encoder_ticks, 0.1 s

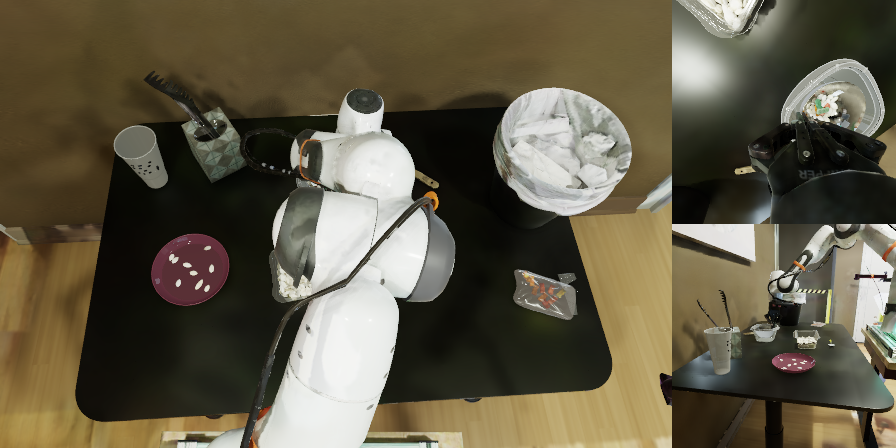R joints -21 48 14 -97 -10 147 37, 679 -70 74, 6 9 -99, 64 76 11, 4. Camera 33 -48 1137, 45 0 -89, 1 -100 0
1814,2595,2213,946,1938,3719,2465,4

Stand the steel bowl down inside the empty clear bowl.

1822,2608,2206,961,1932,3723,2479,0
